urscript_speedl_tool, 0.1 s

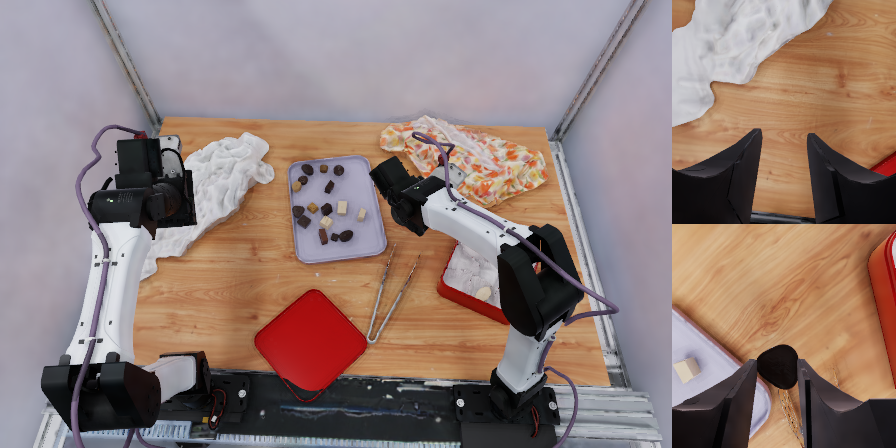R 174 863 540, 38 73 57, 73 14 -67, 30. L -303 736 468, -5 77 64, 100 0 8, 32. Camera 976, -1 86 52, 100 1 0

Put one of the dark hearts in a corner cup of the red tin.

speedl(in_tool([0.061, 0.117, 0.046, -0.26, 0.06, 0.25]), a=5) # right
rq_move(196) # right
speedl(in_tool([0.000, 0.000, 0.000, 0.00, 0.00, 0.00]), a=5) # left
rq_move(163) # left
